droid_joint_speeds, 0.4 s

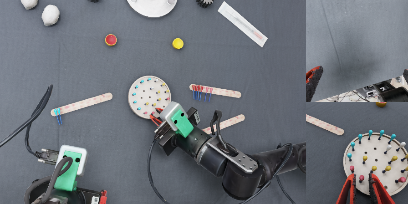R joints -7 152 -51 -91 -71 59, 334 13 44, 55 53 -64, 69 -72 1, 13. L joints -14 125 -19 38 86 -91, 198 193 122, 11 -23 -97, -23 -95 20, 99. Camera 300 191 719, 9 -24 -97, -3 -97 24

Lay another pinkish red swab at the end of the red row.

[-0.01, 0.02, -0.02, -0.02, 0.00, 0.00, 1.00, 0.00, 0.00, 0.00, 0.00, 0.00, 0.00, 0.00]
